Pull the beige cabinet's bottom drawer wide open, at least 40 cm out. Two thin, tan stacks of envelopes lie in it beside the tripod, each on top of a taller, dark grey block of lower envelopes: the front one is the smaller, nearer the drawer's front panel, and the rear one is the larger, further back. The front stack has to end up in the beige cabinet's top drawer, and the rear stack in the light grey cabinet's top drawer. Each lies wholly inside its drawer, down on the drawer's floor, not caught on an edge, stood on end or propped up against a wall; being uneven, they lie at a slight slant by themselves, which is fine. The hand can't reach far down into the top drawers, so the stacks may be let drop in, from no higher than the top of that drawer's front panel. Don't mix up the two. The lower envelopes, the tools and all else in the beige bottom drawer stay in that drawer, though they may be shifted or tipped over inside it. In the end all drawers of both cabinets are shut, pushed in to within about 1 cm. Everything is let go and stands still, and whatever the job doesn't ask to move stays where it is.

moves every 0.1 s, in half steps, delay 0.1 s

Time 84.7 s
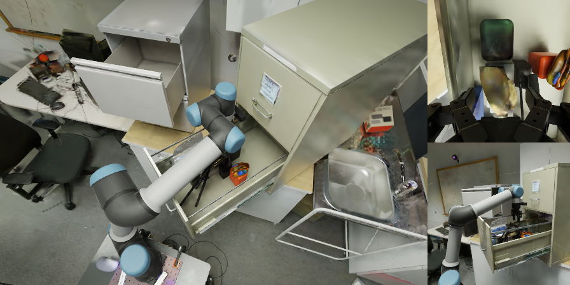C555 R508703392498600497556498417063

R497530510
R498532508
R497530505
R495526504
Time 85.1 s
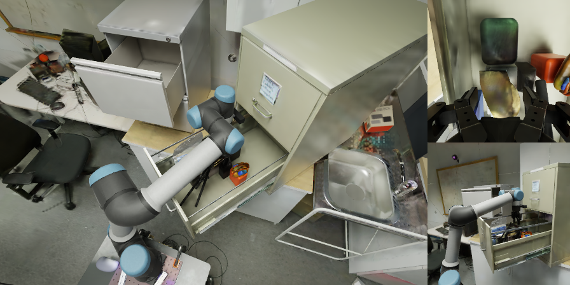C555 R508709393498600495556497417063

R495522504
R496520502
R496518502
R495516501
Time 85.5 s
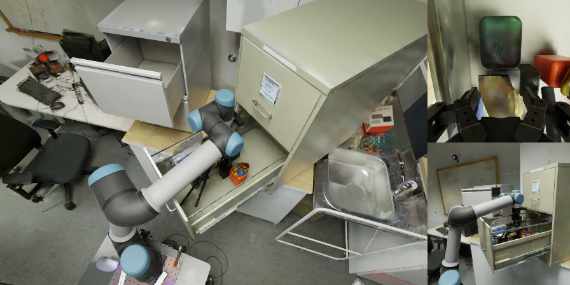C555 R508714393498600495556497417063

R495512501
R495510501
R496510502
R496508502
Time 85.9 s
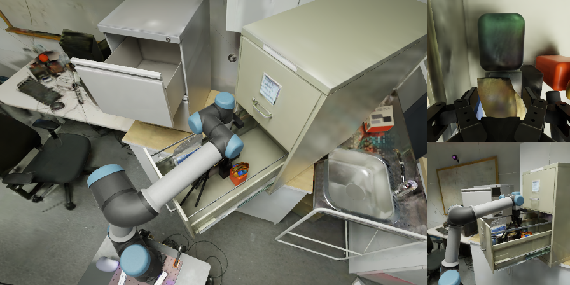C555 R508717393498600495556497417063

R496506502
R495506501
R496506500
R496504500
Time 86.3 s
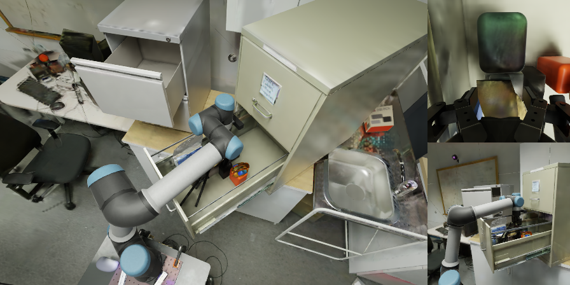C555 R508719394498600495556497417063

R497502501
R497502501
R497502501
R496502500
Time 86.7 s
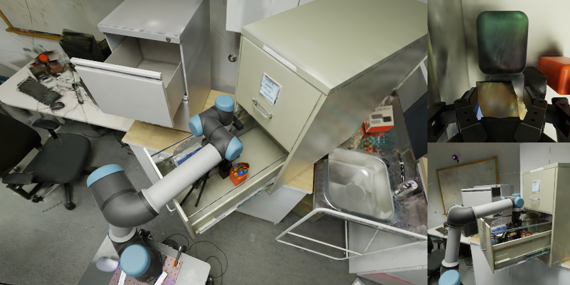C555 R508721394498600495556497417063

R496500500
R496498500
R497498501
R497500501
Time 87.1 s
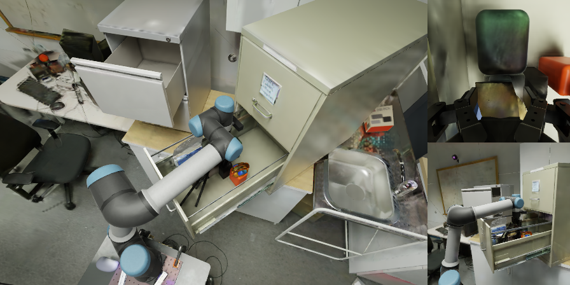C555 R508721394498600495556497417063

R497502501
R497504501
R497504501
R497502501
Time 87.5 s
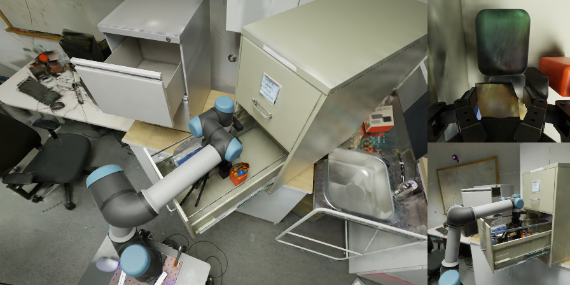C555 R508722394499600495556497417063

R497502501
hold
R497500501500500500460
R497498501500500500460
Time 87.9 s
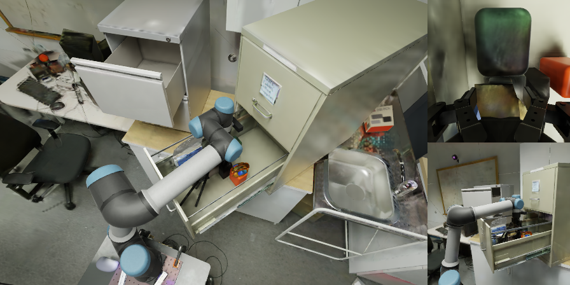C555 R508723394499600495556497417062

R497498501500500500460
R497500501500498500460
R497500501500498500460
R497500501500500500460
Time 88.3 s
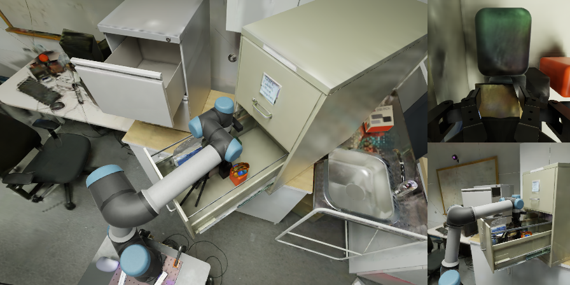C555 R508723394499600495556497417050

hold
hold
hold
hold
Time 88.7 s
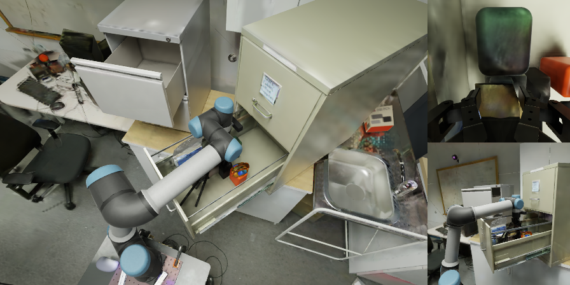C555 R507723394498600495556497417050

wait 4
R500496500
R500492500
R500486500499500502490
R499482502
R501478503499502502490
R501476503
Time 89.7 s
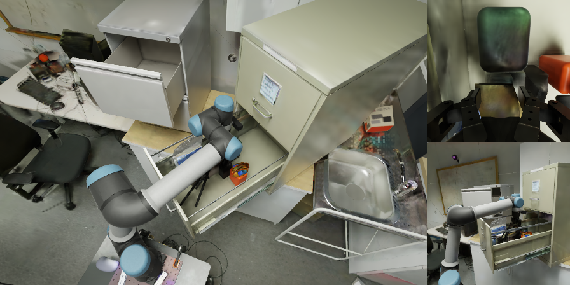C555 R507720393498600495556497417050

R502470501
R500464500
R498450499502502497490
R497440498503502495490
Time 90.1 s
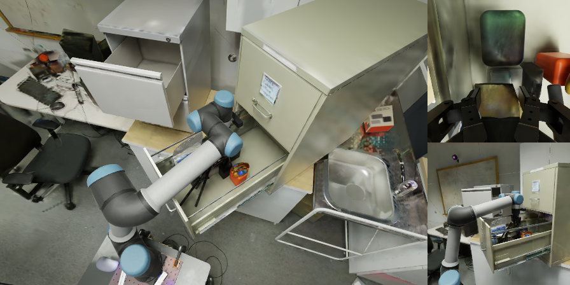C555 R506713393498600495555497417050

R492422493508500491490
R489408491509498489490
R492436493505500491490
R499470497
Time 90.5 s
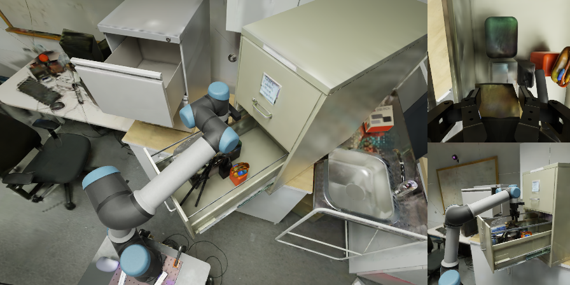C555 R504698392504600499555497416050

hold
R503498502
R503500502
R503500502
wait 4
R497468498509492493490
R491436495514486488490
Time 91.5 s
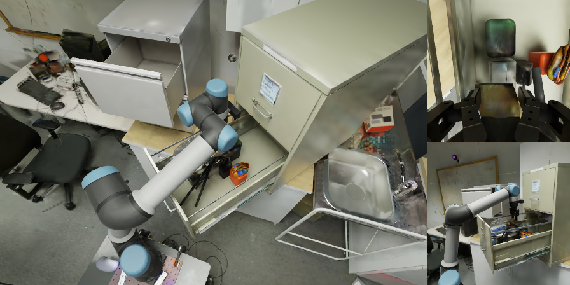C555 R504697392505600500555497417050

R481402500523478481490
R477392507525476478490
R469386528528472477490
R463388546528472477490
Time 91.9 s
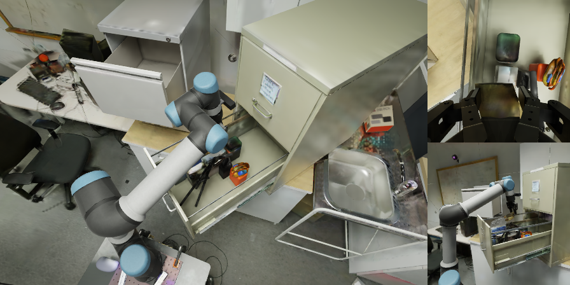C555 R501679394516597516567501426050

R457394565528472477490
R455396571528474477490
R452394574528474477490
R453394572529474478490
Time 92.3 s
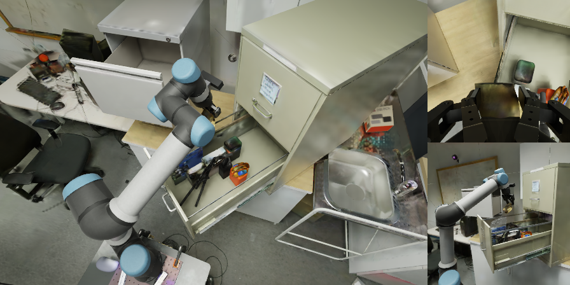C555 R493660406525590536579502439050

R453394567530476481490
R452392565532478482490
R451388559534480485490
R451388555538480488490
